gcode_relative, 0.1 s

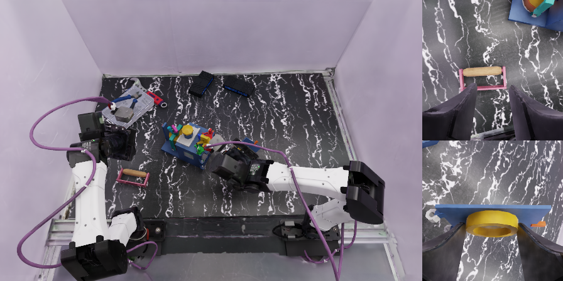R 231 -66 153, 85 5 -52, 42 -66 62, 60. L 228 315 205, 62 -17 -77, -26 -97 0, 36. Camera -178 29 962, 50 1 -87, -1 -100 -1

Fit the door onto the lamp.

T1 G91 G1 X-4.7 Y4.2 Z-3.5 A3.7 B-0.8 C-0.8 S19.3
T2 G91 G1 X0.0 Y0.0 Z0.0 A0.0 B0.0 C0.0 S36.3
